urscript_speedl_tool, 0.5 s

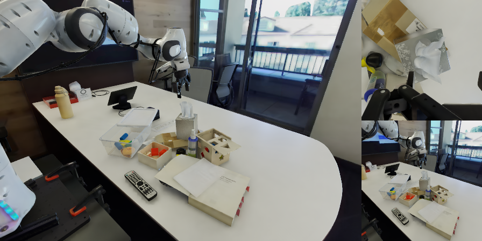R 13 327 1022, 11 98 17, 52 -21 83, 85. Camera 645, 0 43 90, 100 1 0

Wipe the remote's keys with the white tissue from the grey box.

speedl(in_tool([-0.008, -0.014, 0.105, -0.01, 0.00, 0.06]), a=5)
rq_move(121)
